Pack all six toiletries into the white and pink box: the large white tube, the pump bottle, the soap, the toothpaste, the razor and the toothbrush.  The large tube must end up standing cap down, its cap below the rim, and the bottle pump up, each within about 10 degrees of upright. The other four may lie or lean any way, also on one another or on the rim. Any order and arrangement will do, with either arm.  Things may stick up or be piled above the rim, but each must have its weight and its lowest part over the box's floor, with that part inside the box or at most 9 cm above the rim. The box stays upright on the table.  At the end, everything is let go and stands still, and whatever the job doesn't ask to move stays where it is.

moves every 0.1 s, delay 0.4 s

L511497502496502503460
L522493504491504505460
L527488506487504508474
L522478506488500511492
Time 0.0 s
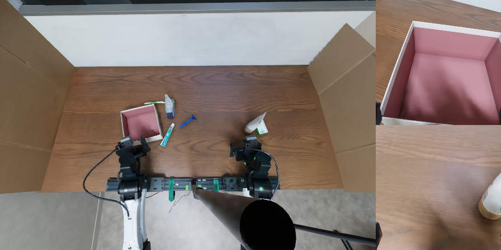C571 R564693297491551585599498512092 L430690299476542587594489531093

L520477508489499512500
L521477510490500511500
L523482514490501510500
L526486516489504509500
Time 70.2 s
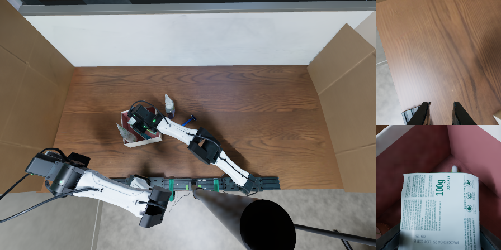C571 R425710326437575521549518585050 L385660264446582519533500594019

R499507501
R499505501
R499502501
R498500502
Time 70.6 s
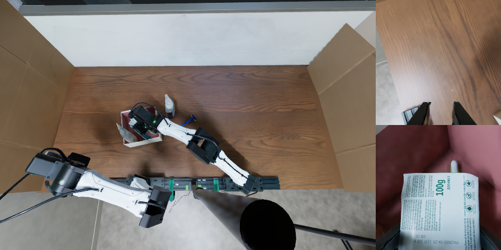C571 R425713326437575521549518585050 L385660264446582519533500594019

R498499502
R498499502
R498498502
R498497502
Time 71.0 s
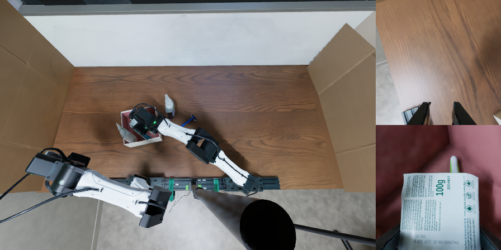C571 R426715326438575520549518585050 L385660264446582519533500594019

R498497502
R498497501
R498497502
R498496502
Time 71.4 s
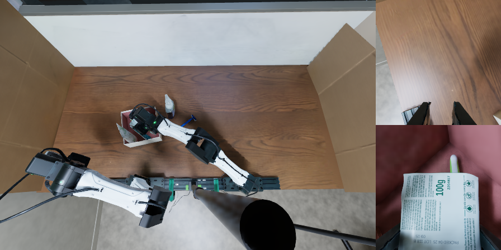C571 R425715326438575520549518585050 L385660264446582519533500594019

R498495502
R498495502
R498495502
R499496502
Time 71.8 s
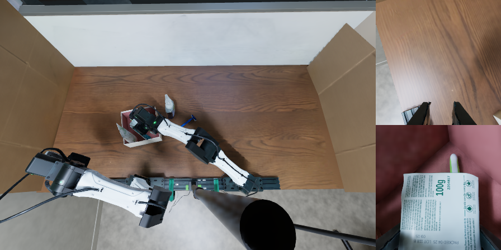C571 R425716326438576520549518585050 L385660264446582519533500594019

R499497501
R500498501
R500498501
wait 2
R500499500500500500514
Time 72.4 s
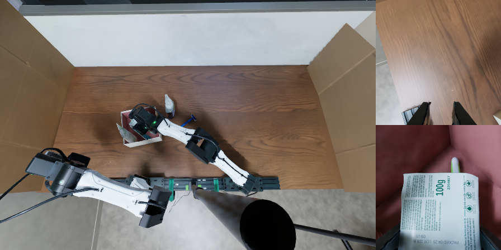C571 R425715326437575520549518586050 L385660264446582519533500594019

R500499500500500500512
R500499500500500500510
hold
R502502499
R502502499
R502485499
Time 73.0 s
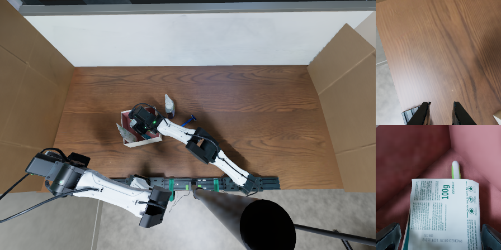C571 R424714326436574520548518586061 L385660264446582519533500594019

R502468499
R503448501501499500500
R503429504505497503500
R508418506509493504495
R506428506509494506495
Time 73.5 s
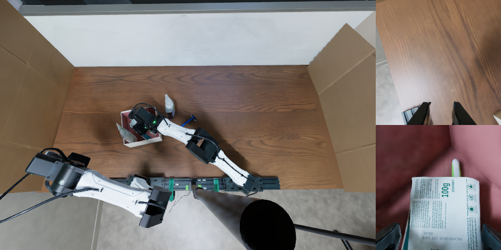C571 R426715325439577519549518585061 L385660264446582519533500594019

R511427508511491506500
R518432507512488502500
R524430506514485500500
R525422508516483501500
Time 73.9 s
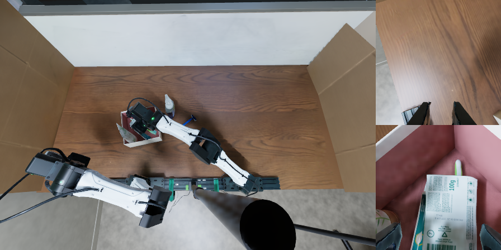C571 R427700325439577518545515588057 L385660264446582519533500594019

R528418507518481501500
R532425506517480500500
R536434504517480499500
R539451503515481497500
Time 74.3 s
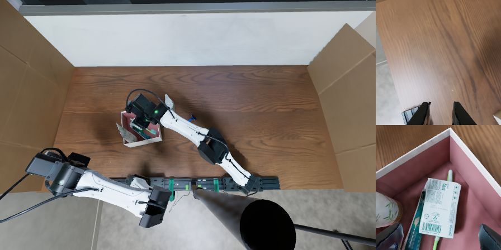C571 R434686327440578516534506594057 L385660264446582519533500594019

R540464501513481496500
R541476499511481495500
R542485498510481494500
R543496495507481492500
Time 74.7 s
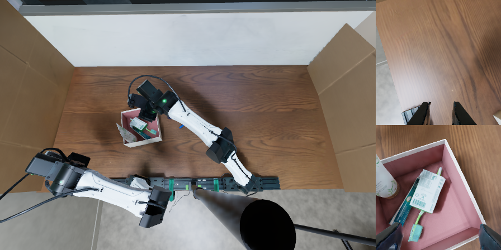C571 R445670329441579515516493598057 L385660264446582519533500594019

R542505494506481491500
R540511494504481490500
R540514493503481490500
R539514493502480490500
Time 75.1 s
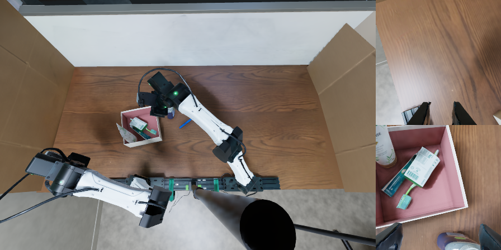C571 R458667330445583512498484599057 L385660264446582519533500594019

R539515493501480490500
R537515494500480491500
R536520494499480491500
R534526494497481491500
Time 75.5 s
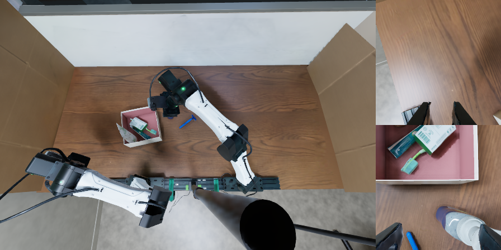C571 R470675329455589504479485597057 L385660264446582519533500594019

R533532493495481490500
R529539493493482490500
R526547494492482490500
R519551494493486491500
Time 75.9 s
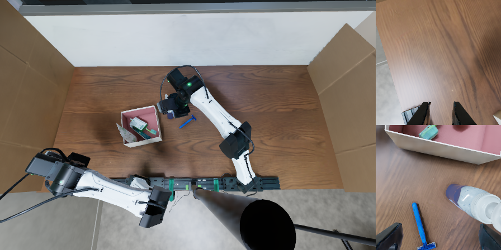C571 R481679329463593496460488591057 L385660264446582519533500594019

R514547494494490493500
R510539494495493494500
R509527495497496495500
R508525496497498496500
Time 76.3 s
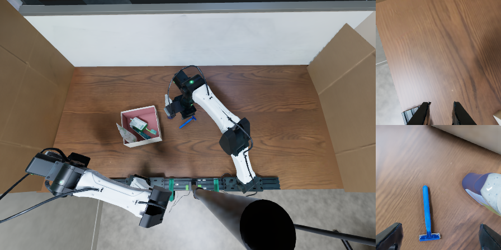C571 R488689328471595486445495583057 L385660264446582519533500594019

R508524496497499496500
R508524495497500496500
R509523495497500495500
R509522494496500495500
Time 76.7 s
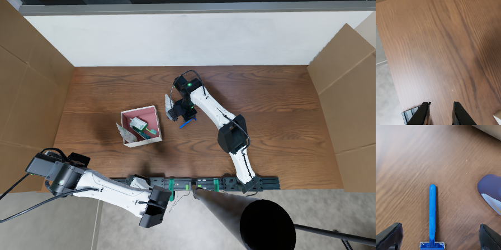C571 R488696328473595484440497580057 L385660264446582519533500594019

R508520495497500496500
R508522495497501496500
R509522494496501495500
R509518494496501495500
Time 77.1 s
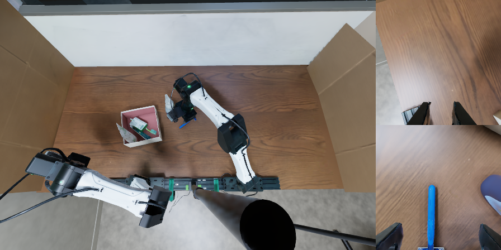C571 R489699328473595484440497580057 L385660264446582519533500594019

R508515495496501496500
R508515495497501496500
R508514495497501496500
R509514494496501495500
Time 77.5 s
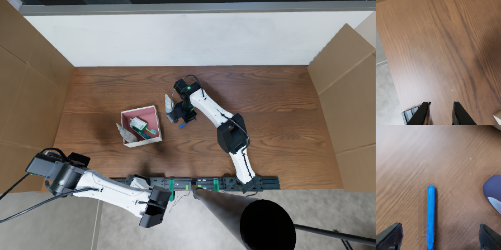C571 R488702328473595484440497580057 L385660264446582519533500594019

R509512494496501495500
R508511496497501496500
R506508497498500497500
R504504498
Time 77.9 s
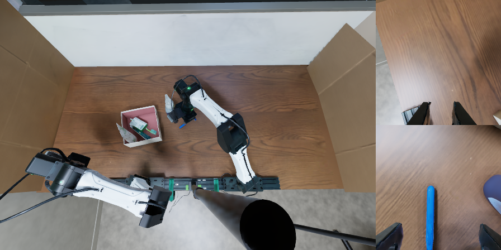C571 R489703328474595484440497580057 L385660264446582519533500594019

R502501499
hold
hold
hold
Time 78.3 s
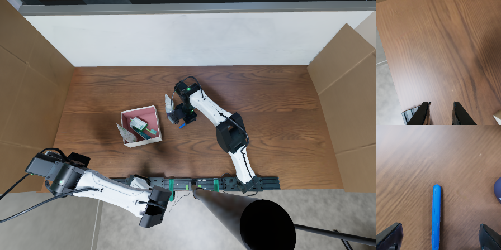C571 R490705327476595482440500580057 L385660264446582519533500594019

hold
R500510498
R500520496500501500500
R500527497
R498524499
R497520500
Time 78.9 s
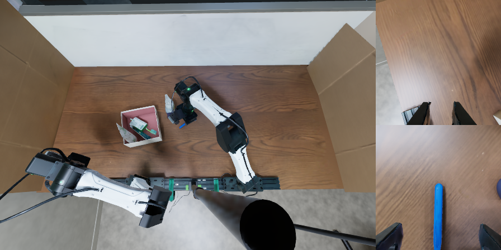C571 R491706326477596481440502580057 L385660264446582519533500594019

R498514500
R498511500
R497510501
R497511501
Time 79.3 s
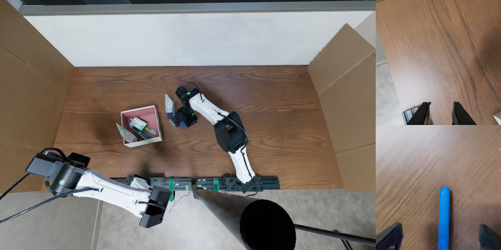C571 R491715326477596481440502580057 L385660264446582519533500594019

R497511500
R497510501
R497509501
R497509501
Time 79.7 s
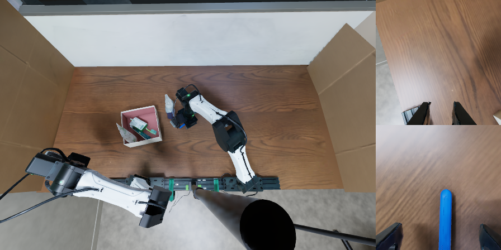C571 R491719325477596481440502580057 L385660264446582519533500594019

R497507501
R497504501
R497502501
R497501501
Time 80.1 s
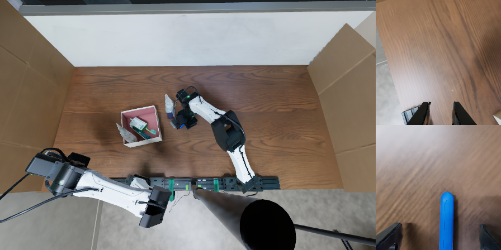C571 R491722325478595481440502580057 L385660264446582519533500594019

R497501501
R497502501
R497501501
R497502501
R497502501
R497501501501501501460
R497500501501501501460
R498500500500501500463
R498500501501501500482
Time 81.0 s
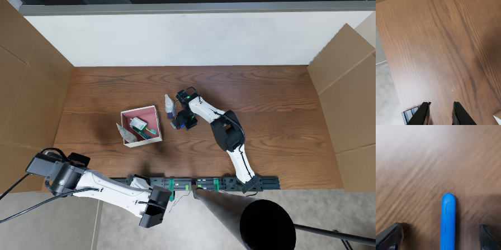C571 R492723325478595480440502580057 L385660264446582519533500594019

R497483501501501500490
R497467501501501501491
R489449504505507504491
R478434511512513509491
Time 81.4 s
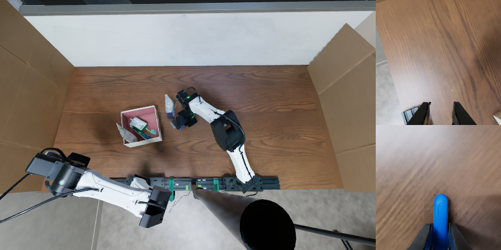C571 R491723325477595480440502580010 L385660264446582519533500594019

R468426511515518512491
R461425506516521514491
R459435498512523514491
R461444494508525513491
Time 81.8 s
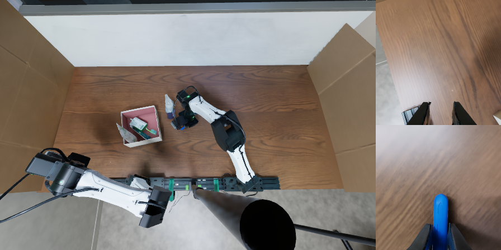C571 R492718324478595479445505583010 L385660264446582519533500594019

R463447495505526513491
R463445496504527514491
R462443496503527515491
R460441496502527516491
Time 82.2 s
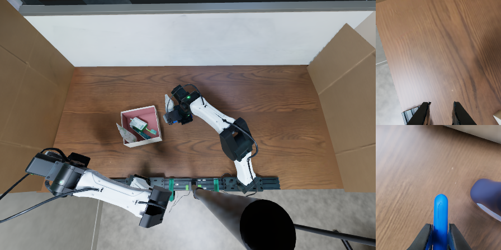C571 R480700326463593500463485592010 L385660264446582519533500594019

R459442497501526516491
R457439499501525516491
R456441501501524516491
R455448500500523514491
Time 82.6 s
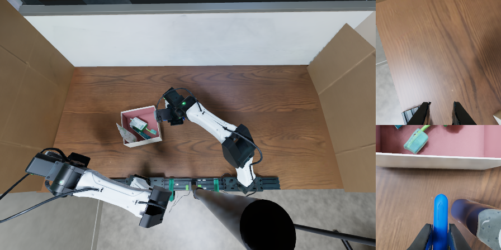C571 R469692325456589512488481598010 L385660264446582519533500594019

R455464499497522511491
R456480498495521509491
R457494497494520507491
R458499496494520506491
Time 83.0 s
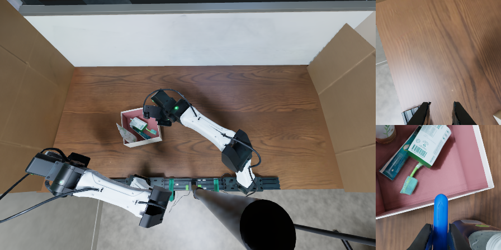C571 R456678324449583522512481598010 L385660264446582519533500594019

R460503497494520506491
R462506497495520506491
R472514498495519505491
R479519498496519505491
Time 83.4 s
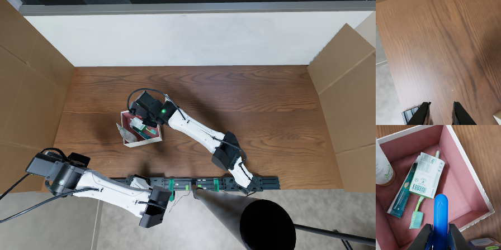C571 R443678323450583526530489595010 L385660264446582519533500594019

R487522499496518505491
R492525499497517504491
R497531497497513502491
R498528497498509501491
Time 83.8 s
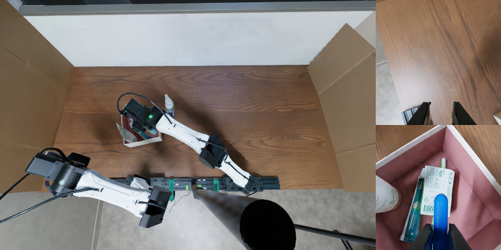C571 R434687322454584528546496589010 L385660264446582519533500594019

R498523496499506501491
R496511497501504502491
R495508496
R494505496
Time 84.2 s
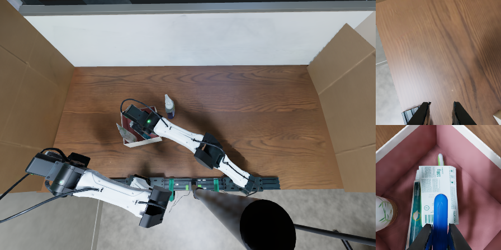C571 R433698322456584531558500581010 L385660264446582519533500594019

R494505496
R494504496
R494504496
R494504496
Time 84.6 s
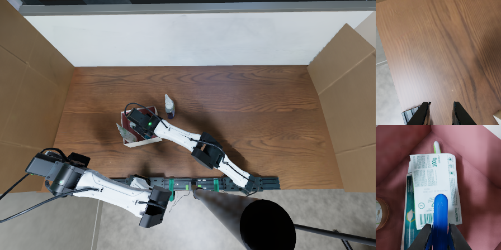C571 R434704322457584532561501580010 L385660264446582519533500594019

R494505496
R495505496
R495503496
R494500496
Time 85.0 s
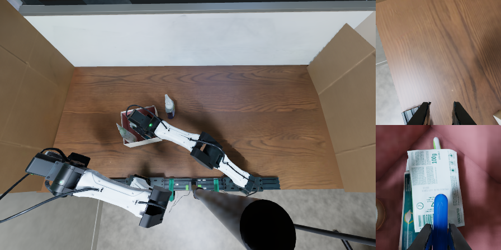C571 R434706322457584532561501579010 L385660264446582519533500594019

R494497497
R493496497
R493496497
R493496497
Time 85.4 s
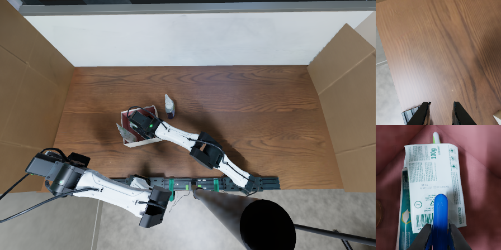C571 R434708322457584532561501579010 L385660264446582519533500594019

R494496497
R496497499
R498497501
R499498502
R499498501
R499498501
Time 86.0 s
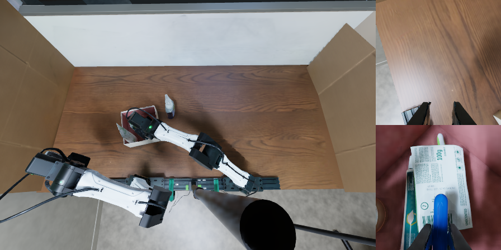C571 R433708321456584533561500580010 L385660264446582519533500594019

R499498501
R499498501
R499498501
R499498501
R499498501
R499498500
R499498500
R499498501
R499498501
R499498501
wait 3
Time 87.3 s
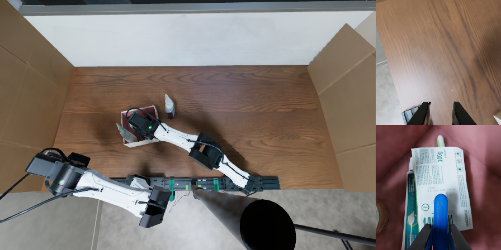C571 R432708321456583534561500579010 L385660264446582519533500594019

R501501500499499500514
R501500500499499500511
R500500500499499500508
R500500499
hold
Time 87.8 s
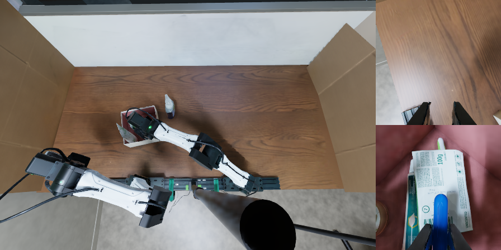C571 R432707321456583534561500579011 L385660264446582519533500594019

R501502498
R501487498
R502472499
R508455502501500501500
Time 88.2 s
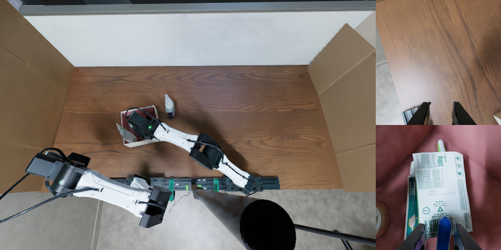C571 R432707322455583534561500579020 L385660264446582519533500594019

R515445504503501503500
R522440504508506505540
R525430507514511510540
R527432508517516512540
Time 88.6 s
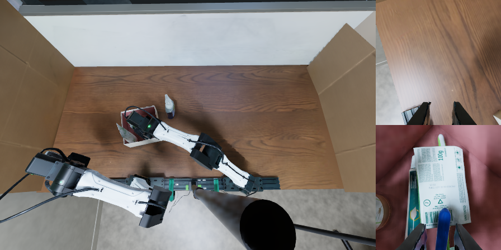C571 R433704321458585532561500579020 L385660264446582519533500594019

R531444509518520510521
R535458507517521509510
R536465505517521509500
R541471505517521510500
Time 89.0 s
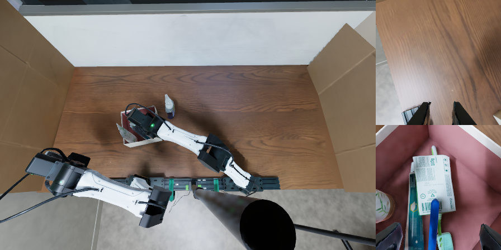C571 R439690322454579541565498576069 L385660264446582519533500594019

R544473507518522511500
R547481508518522511500
R548489508518521510500
R549499507517520510500
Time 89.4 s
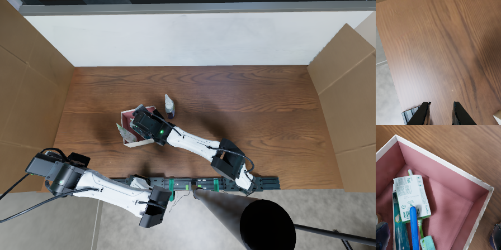C571 R447682324455565561578494563079 L385660264446582519533500594019

R550505506516520510500
R547507505513517508500
R543506504511515506500
R537502504509513506500
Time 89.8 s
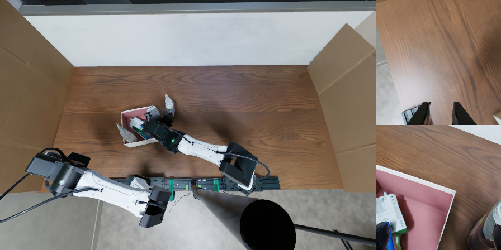C571 R458680327460546579588496547079 L385660264446582519533500594019

R528499503506510503500
R526502503503507500500
R524503503502505499500
R524504504502505499500
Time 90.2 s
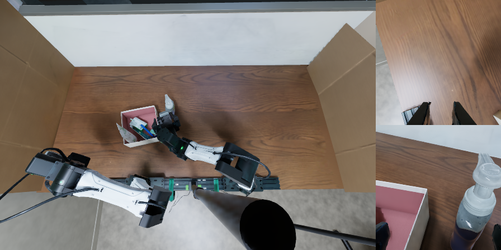C571 R467684327466531589593501536079 L385660264446582519533500594019

R521502503502504499500
R519501502502503499500
R519502502501503499500
R519502502
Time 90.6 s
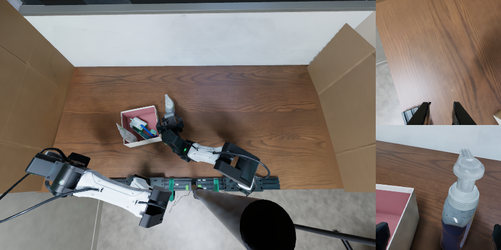C571 R471687328469529590595501532079 L385660264446582519533500594019

R517500501
R513498500
R510496499
R509495499
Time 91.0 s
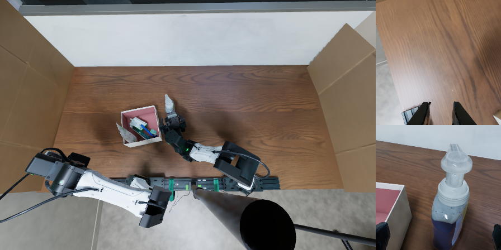C571 R474688329470529591595500531079 L385660264446582519533500594019

R509495499
R509495499
R507493500
R504491500
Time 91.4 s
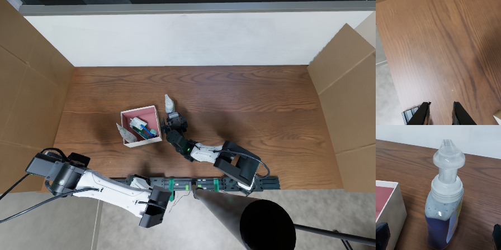C571 R476689329471529591595500530079 L385660264446582519533500594019

R502492501
R501497500
hold
hold
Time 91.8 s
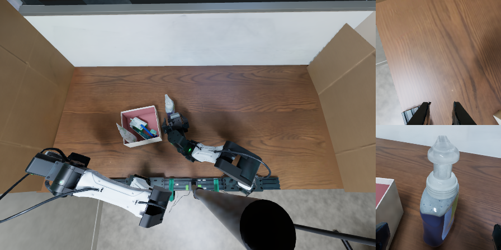C571 R477689329471529591595500530079 L385660264446582519533500594019

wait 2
R498503510
R495505519
R491509528
R483513532
R484515522499497499500
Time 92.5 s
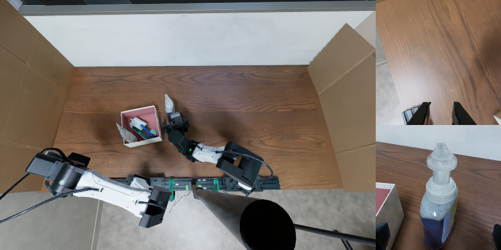C571 R478688329472528592596500530079 L385660264446582519533500594019

R484514520499497499500
R483513519499497499500
R483513521499497499500
R487513514499497499500
